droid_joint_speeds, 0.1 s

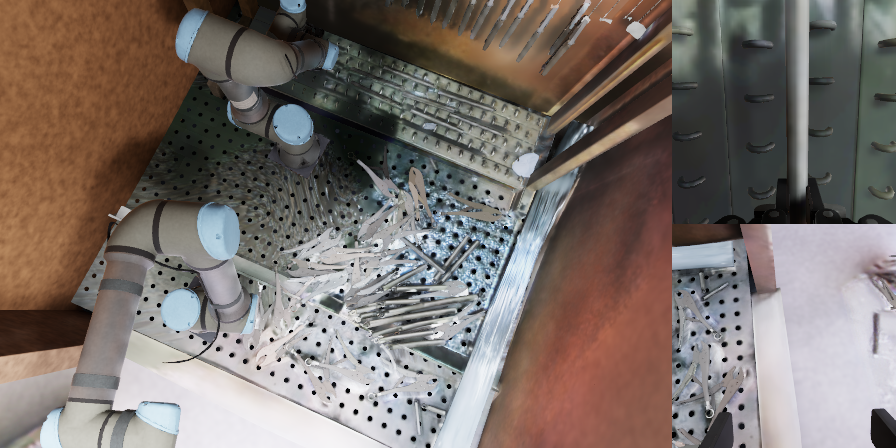R joints 25 -114 102 -89 -65 -63, 375 -535 554, 48 0 -88, 0 -100 0, 87. L joints 185 -95 146 -142 -87 89, -173 613 150, -3 0 -100, 10 -100 0, 13. Camera 380 -106 1586, -9 17 -98, 88 48 0

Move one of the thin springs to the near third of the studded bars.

[0.00, 0.00, 0.00, 0.00, 0.00, 0.00, 0.00, 0.00, 0.42, 0.12, -0.54, 0.00, 0.00, 1.00]
